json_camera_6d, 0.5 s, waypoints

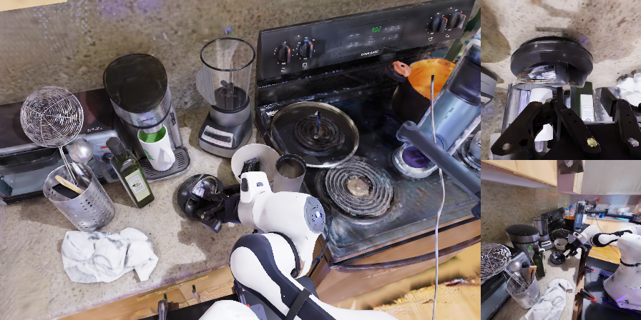R -90 124 836, -68 6 73, -49 70 -51, 56. Camera 832, 0 -60 -80
{"arm": {"position": [-0.090, 0.124, 0.836], "rotation": [0.543, 0.709, 0.449, -0.494, 0.703, -0.513], "gripper": 0.056}}

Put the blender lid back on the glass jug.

{"arm": {"position": [-0.139, 0.125, 0.882], "rotation": [0.474, 0.716, 0.512, -0.500, 0.698, -0.513], "gripper": 0.056}}
